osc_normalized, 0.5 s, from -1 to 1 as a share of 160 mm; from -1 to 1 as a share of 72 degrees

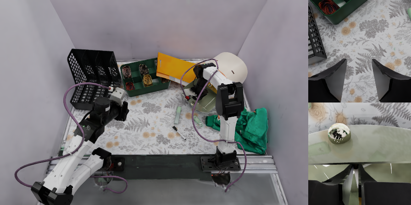R 389 -239 50, -15 12 -98, 85 52 -7, 10. L 231 193 211, 78 -38 -49, -44 -90 0, 45. Camera -185 24 955, 52 2 -86, 0 -100 -2

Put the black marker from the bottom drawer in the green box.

[0.039, 0.030, 0.108, 0.004, -0.060, -0.306, 1.00, 0.000, 0.000, 0.000, 0.000, 0.000, 0.000, -0.02]
